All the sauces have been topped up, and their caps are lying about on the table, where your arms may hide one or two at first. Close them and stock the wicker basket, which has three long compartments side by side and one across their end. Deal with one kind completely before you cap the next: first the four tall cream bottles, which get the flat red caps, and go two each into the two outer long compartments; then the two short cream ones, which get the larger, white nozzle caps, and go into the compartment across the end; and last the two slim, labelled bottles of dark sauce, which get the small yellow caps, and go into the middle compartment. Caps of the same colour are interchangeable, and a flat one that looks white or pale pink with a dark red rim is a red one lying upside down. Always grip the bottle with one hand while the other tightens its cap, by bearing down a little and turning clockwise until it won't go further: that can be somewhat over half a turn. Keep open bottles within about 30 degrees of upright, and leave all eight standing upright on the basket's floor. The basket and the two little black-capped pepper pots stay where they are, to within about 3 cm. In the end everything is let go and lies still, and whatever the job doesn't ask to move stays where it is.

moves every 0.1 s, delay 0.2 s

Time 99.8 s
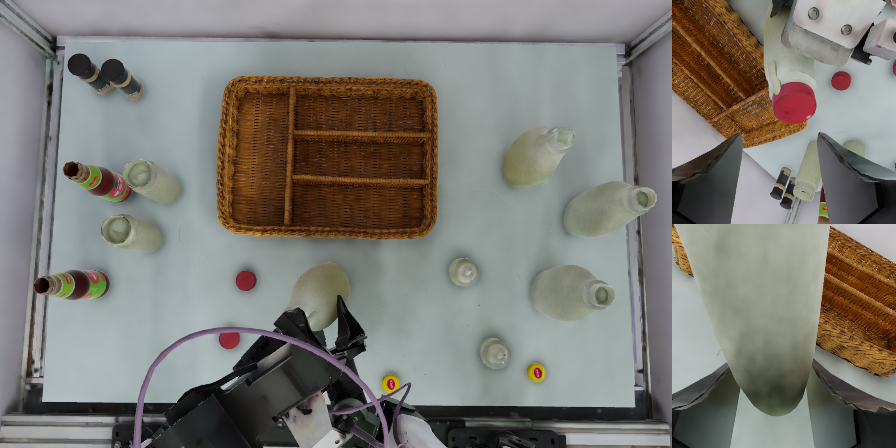C584 R498723243466505594588466534044 L488682234530593520449534421054

R528487500487485504490 L491505495473425487500
R524481503488486506490 L493504494475432488500
R516480504489485506490 L496505493477439489500
R506495500490487502490 L497505493482456492500
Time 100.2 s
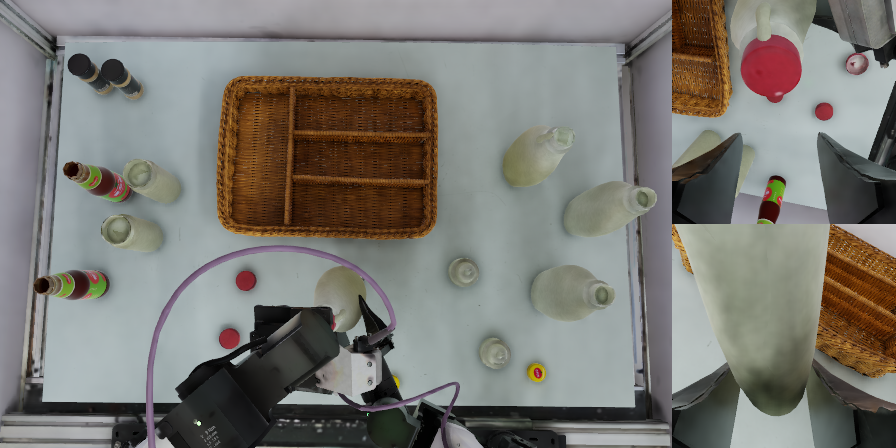C584 R508714244456508590587477544044 L486683235528594521519516403054

R500498503490488500490 L499504495483459492500
R496496508490488500490 L499503496483458491500
R496485515490487502490 L500503497482453490500
R495475516494491504490 L500503498485462492500
